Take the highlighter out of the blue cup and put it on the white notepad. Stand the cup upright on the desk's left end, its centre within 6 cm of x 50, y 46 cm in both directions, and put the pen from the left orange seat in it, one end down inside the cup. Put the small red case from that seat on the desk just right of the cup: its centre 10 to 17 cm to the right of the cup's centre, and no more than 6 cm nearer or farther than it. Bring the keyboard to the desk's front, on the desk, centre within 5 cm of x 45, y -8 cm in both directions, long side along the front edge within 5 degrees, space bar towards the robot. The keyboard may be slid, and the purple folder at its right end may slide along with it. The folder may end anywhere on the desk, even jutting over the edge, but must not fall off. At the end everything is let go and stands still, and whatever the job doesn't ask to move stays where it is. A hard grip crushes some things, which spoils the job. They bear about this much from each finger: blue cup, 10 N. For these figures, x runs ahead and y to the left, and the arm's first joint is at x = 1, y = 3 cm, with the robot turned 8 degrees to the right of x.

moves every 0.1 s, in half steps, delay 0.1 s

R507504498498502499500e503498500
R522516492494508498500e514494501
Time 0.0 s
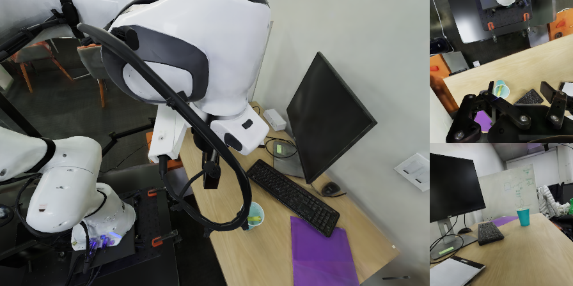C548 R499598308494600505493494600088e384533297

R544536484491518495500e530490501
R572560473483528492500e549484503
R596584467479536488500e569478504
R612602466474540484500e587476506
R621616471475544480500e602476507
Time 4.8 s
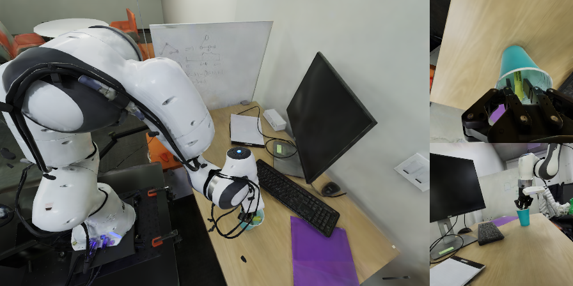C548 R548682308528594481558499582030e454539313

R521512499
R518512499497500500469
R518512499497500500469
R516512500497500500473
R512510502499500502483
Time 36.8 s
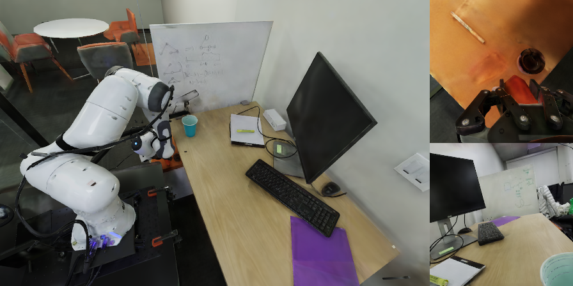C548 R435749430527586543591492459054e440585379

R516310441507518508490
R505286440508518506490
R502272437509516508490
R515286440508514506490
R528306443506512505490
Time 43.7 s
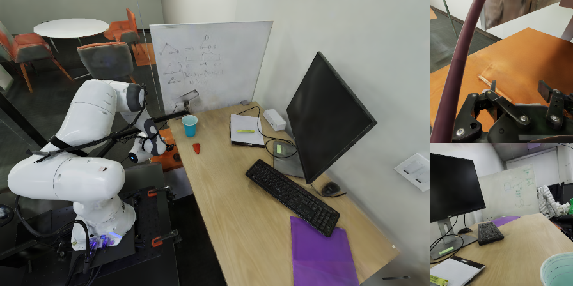C548 R430747465536547581592498460081e412601388

R485536516504492501500
R495528509503496503500e489532501
R495526506
R492528504
R489526501
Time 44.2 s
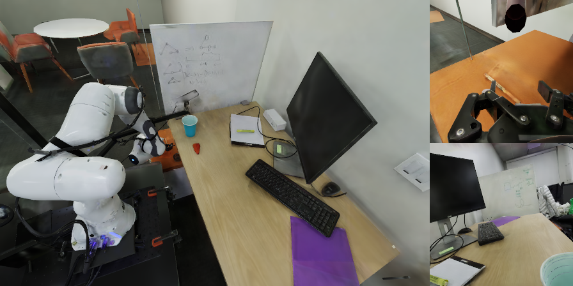C548 R428750467534544583593498463081e409605388

R490522500
R494512501
R499504502
hold
R502494501
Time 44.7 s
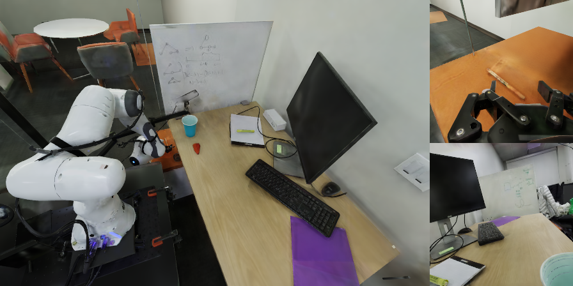C548 R426753467532544584593499464081e408609388

R501496498
R500496497
R500496497
R500496497
R500496497
R500496497
R500496497
R500496497
R500496497
R500496497
R500498497
R501498496
hold
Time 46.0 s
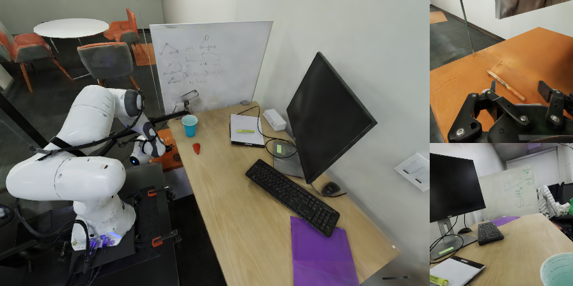C548 R426753468532544584593499464081e408608388

hold
hold
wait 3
R506504512504498498500
R510506523510496498500
R508516525508496496500
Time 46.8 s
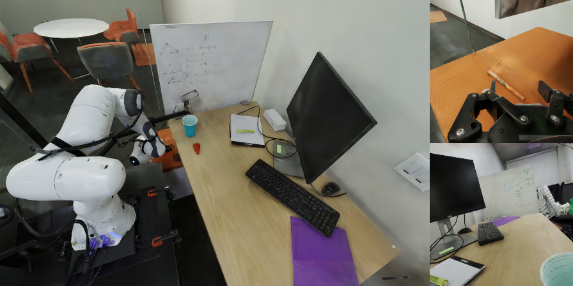C548 R427753467532545584594499465081e408608388

R508526522506496499500e470544496
R505536517e463550496
R499544514
R492544514
R493544512
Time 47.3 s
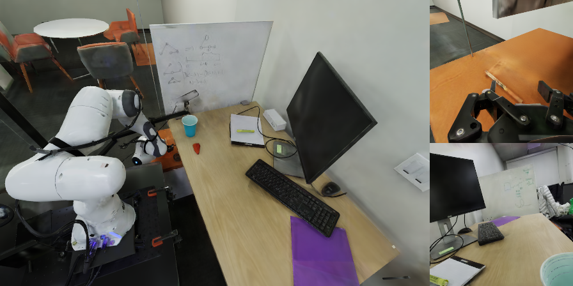C548 R428754469531543585594499466081e406610388

R498536512e469546493
R501530511e471540495
R501522511
R496520512
R498520509501502498460
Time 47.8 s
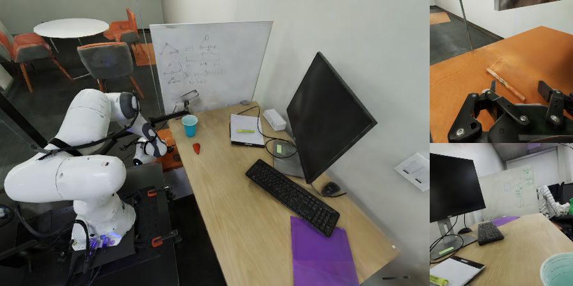C548 R428756469530543585594500467081e403614387

R501520508501502498460
R499518507501502498460
R498514506501500498460
R499508504500500500460
R502504501500500500460
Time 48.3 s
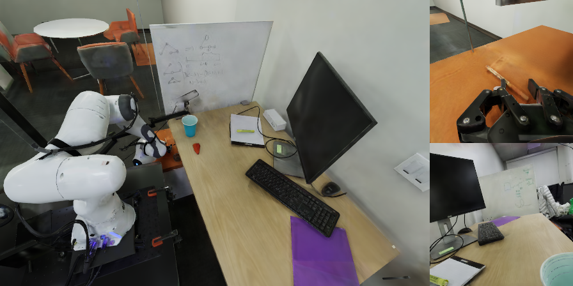C548 R427758470531542585594499466044e401616387

R505504497500502500460
R506506492498502499470
R503506493497500500479
R499506492497500500489
R499506492497500500493
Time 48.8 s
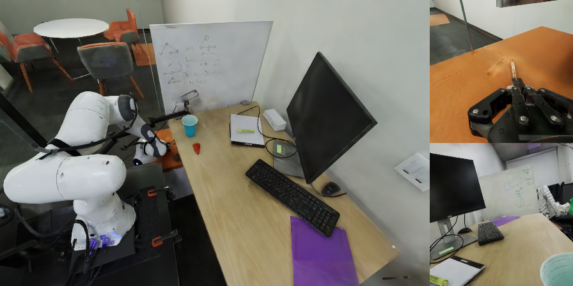C548 R428758471531542585594499466007e401617387

R499506492497500500493
R499506492497500500493
R499506492
R499506492
R499506492
R499506492
R499506492
R499506492
R499506492
R499506492
R499506492
R499506492
R499506492
R499506492
R504488488500502500493
R508472486504502498493
R526462474501510498493
R543452463500516497493e482450501
R562452442493526499493e487436500
R573450431488532503493
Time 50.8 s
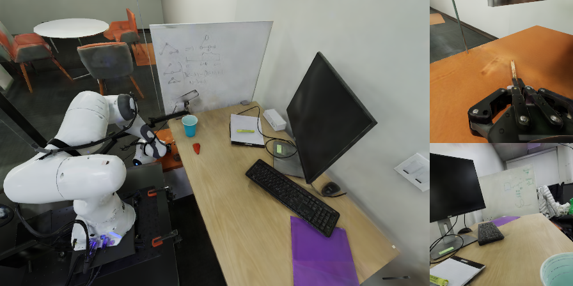C548 R431758468536542583592498461007e401615387

R570438403480544512493
R568426377474554523493
R556408353472564532493
R548394338472568539493
R525374344475564541493
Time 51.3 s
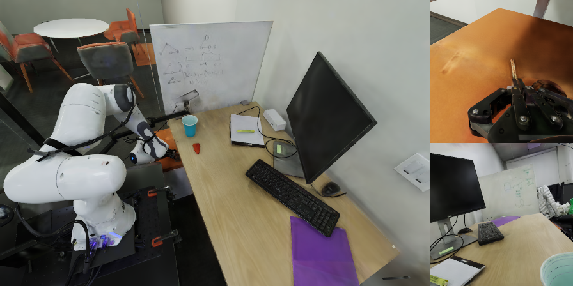C548 R444755448553559561576499435007e403603387

R505360353476560542493
R479338370477554545493
R457320384475548544493
R440308406476538542493
R433302421477530538493
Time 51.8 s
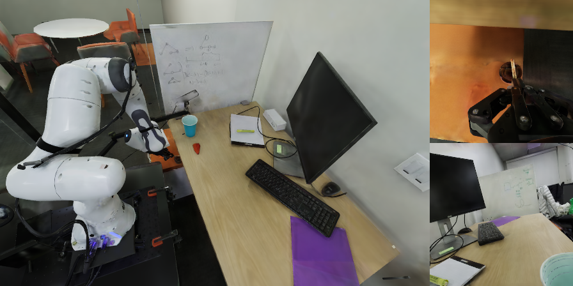C548 R442737426549583528544504410007e411575380

R440314437481522533493
R451328443482518529493
R467342448483516527493
R480352451484516526493
R498356455484516526493
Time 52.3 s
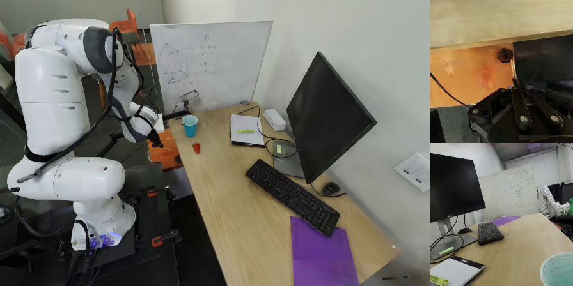C548 R430709423531594512525504403007e416550363

R514356457484518523493
R530348465483522525493
R540342473483524527493
R555336485486526530493
R567332500487528533493
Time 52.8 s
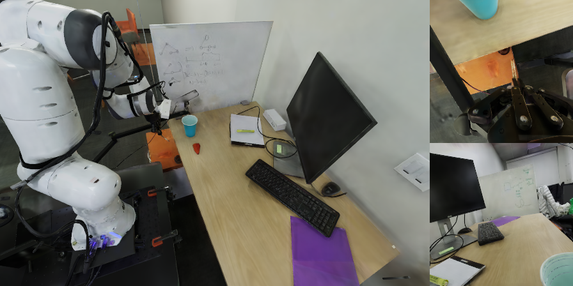C548 R433684427511599504505503400007e422537344

R577338516489530532493
R581344527491532537493
R588362537494532539493
R595376545497530542493
R599406549502526540493
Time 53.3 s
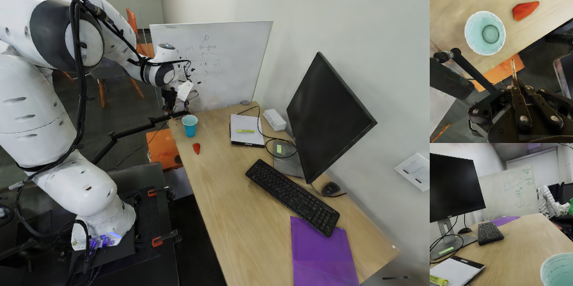C548 R451655436491599504477502403007e424533334

R600436554504522539493
R586476549505514535493
R575504544505506532493
R538512526500498523493
R510510510497494516493
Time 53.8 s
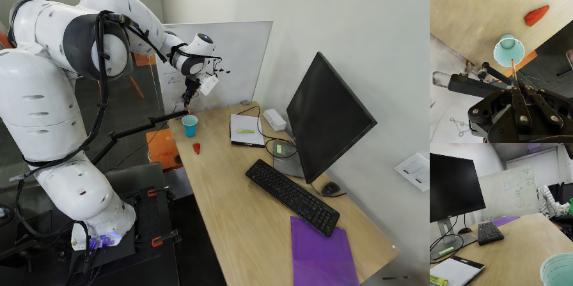C548 R472645447475596515459504409007e434537339

R486500499497490510493
R475490490495488509493
R474486484497488507493
R474486482497490507493
R478490482495492506493
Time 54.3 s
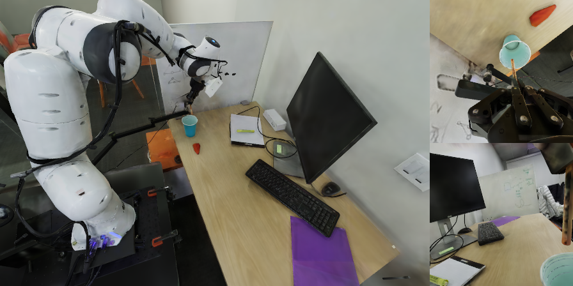C548 R474647449471595515460502408007e438540343

R484494485496494505493
R490494487
R496496492
R498496493
R499498494
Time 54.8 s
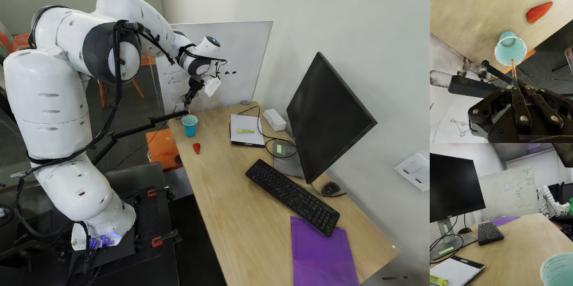C548 R472646448468594512463500407007e438540342

R501500496
R501502496
R501502496
R501502496
R501502496
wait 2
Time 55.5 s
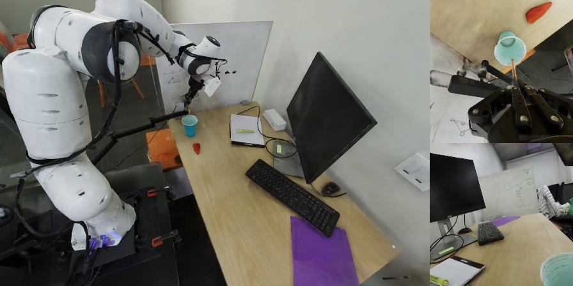C548 R472646447468594512463500407007e437540342

hold
hold
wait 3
R499536502
R497570503
R501600506
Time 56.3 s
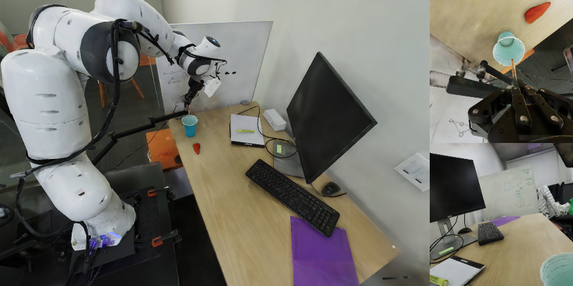C548 R472647446468594512463499407007e438540342

R502620510
R503628515
R503630518
R505622519
R507614521
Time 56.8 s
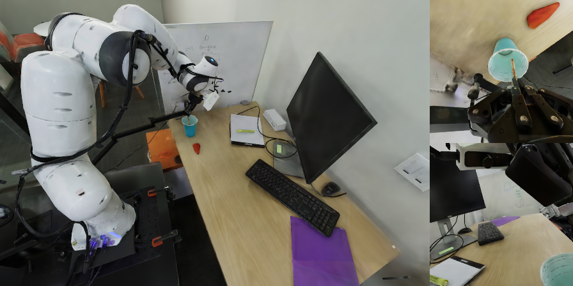C548 R471666445468594511462498407007e441544347

R507594521
R507578521
R505550519
R505530522
R505516522504500498519
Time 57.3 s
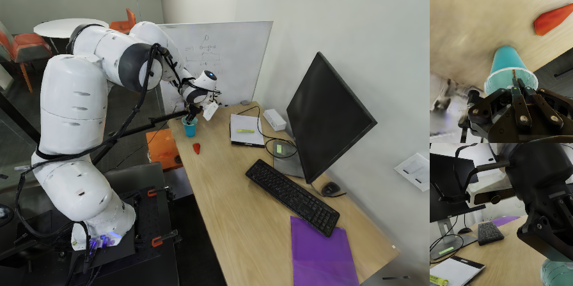C548 R471680445468594511462498407007e445550352

R505510522504500498519
R507510521504500498518
R505510519504500498509
R505512517
R504510514
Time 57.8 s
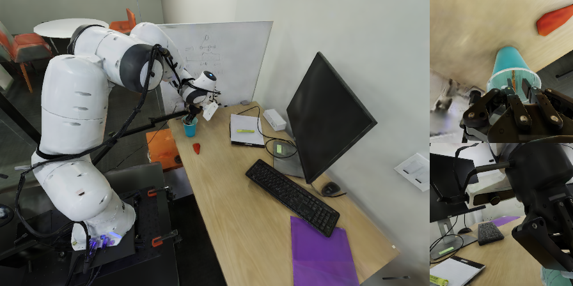C548 R471681446469594512462499407026e445550353

R504508511
R503504505
R502500504
hold
hold
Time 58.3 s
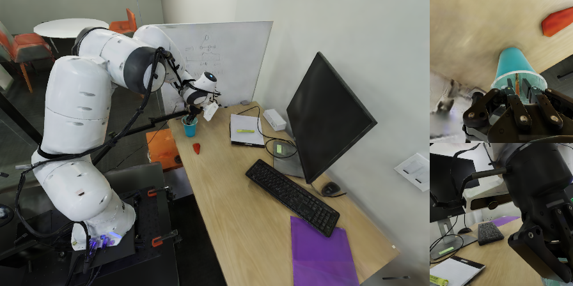C548 R472682447469594513462500407026e446552354

hold
hold
R498500496
R498500496
R498500496
R498500496
R498500496
R498500496
R498500496
R498500496
R498500496
R498500496
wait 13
R503470497
R504446495
R511410486500512500500
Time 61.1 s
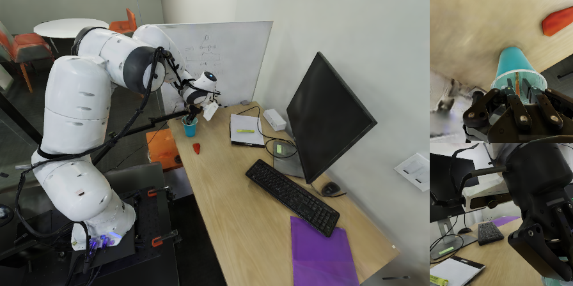C548 R472681448469594513462501407026e446551353

R518386474499522502500
R540376447498548499474
R558374424498568499474
R576402399498590496478
R588426386498604493487
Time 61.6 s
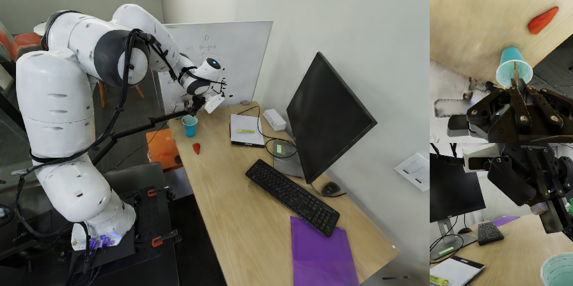C548 R480661443475594521442503418008e440542343

R594460383498612490500
R594482383498614490500
R594498389499614492500
R598506394499614492500
R603514403499614492500
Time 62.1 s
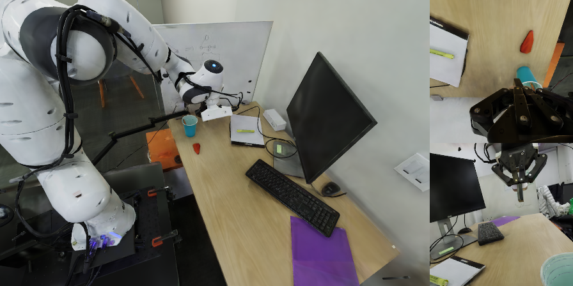C548 R500654422499595530404507475000e432533329

R607518411499612492500
R607526427500606490500
R609534441503602490500
R611550458506598487500
R616566470508594483500
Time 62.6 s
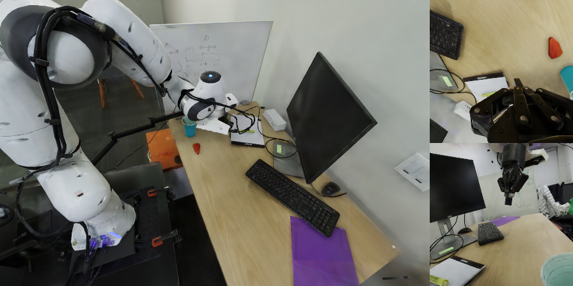C548 R520658403523595522410512542000e433533327

R634582477508592478500
R653590479507594475500
R676586479505590471500
R694580479505584465500
R704572476502576463500
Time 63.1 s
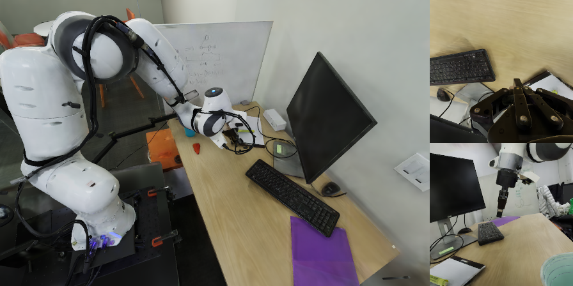C548 R542670392541591506453515587000e440542342

R709566473501572460500
R710558471498566460500
R709554470497562459500
R704554469493558461500
R701556466492556463500
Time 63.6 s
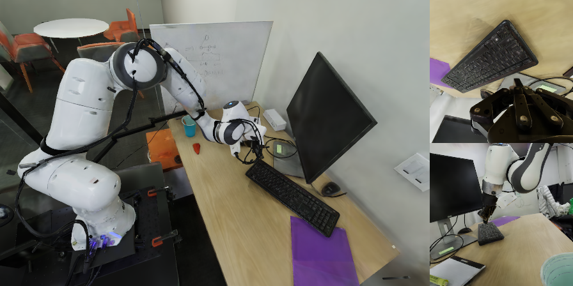C548 R575678381557581485501517598000e449564363

R696564463489552466500
R693574460488548467500
R672582464487540472500
R652588470488530477500
R617588486488520483500
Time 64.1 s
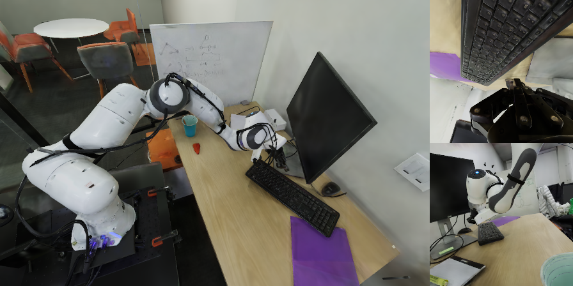C548 R606685367561569462537518591000e463592368

R589584494492512488500
R563574504493508492500
R545564511494504495500
R532554515
R522550515
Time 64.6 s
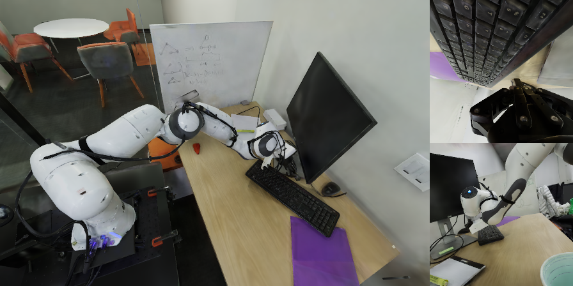C548 R620694361561564454546518587000e474611360

R512542517e522544466
R505536517e516534474
R501532518
R499528517
R496528517
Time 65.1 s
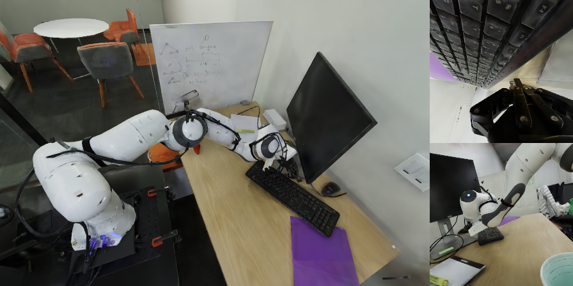C548 R623696361562563454546518587000e477615356

R495528516
R497524516
R502514517
R503502515
R504494511
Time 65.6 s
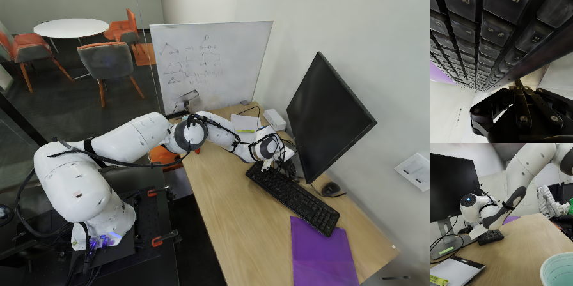C548 R622700361561563452547520586000e478618355

R502492507
R500494503
hold
hold
hold
